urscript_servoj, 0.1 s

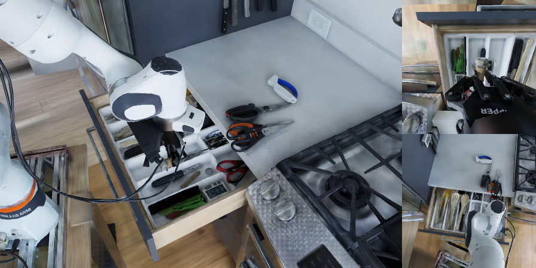R joints 5 -5 1 -151 1 146 -13, 421 40 1, -2 -1 -100, -29 96 0, 27. Camera 376 -559 798, 14 64 -75, 98 -21 0
servoj([0.0853, -0.0804, 0.0129, -2.6318, 0.0226, 2.5533, -0.2206])
rq_move(176)

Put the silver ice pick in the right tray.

servoj([0.0788, -0.0249, 0.0004, -2.7421, 0.0544, 2.7405, -0.2616])
rq_move(255)
